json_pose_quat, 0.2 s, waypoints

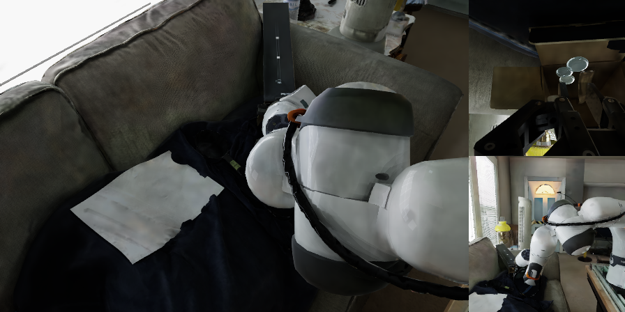R 664 -265 139, 48 -68 -55, 82 57 1, 26. Camera 213 398 818, 46 -48 -74, -72 -69 0
{"arm": {"position": [0.664, -0.265, 0.139], "rotation": [0.423, 0.409, 0.779, -0.217], "gripper": 0.026}}

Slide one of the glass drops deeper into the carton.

{"arm": {"position": [0.649, -0.243, 0.136], "rotation": [0.388, 0.418, 0.795, -0.210], "gripper": 0.032}}
